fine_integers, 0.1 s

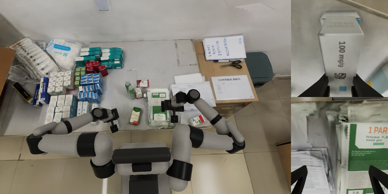R 314 -179 146, 1 1 -100, 1 100 1, 89. L 295 214 70, 16 7 -99, -33 94 1, 27. Camera -41 -17 1161, 40 0 -91, -2 -100 -1
31368,-17912,14633,208,31321,113,8907,29492,21427,7010,-4947,29312,575,2719

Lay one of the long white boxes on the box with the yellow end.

31368,-17912,14633,208,31321,113,8907,29510,21360,6941,-4934,29284,484,2564
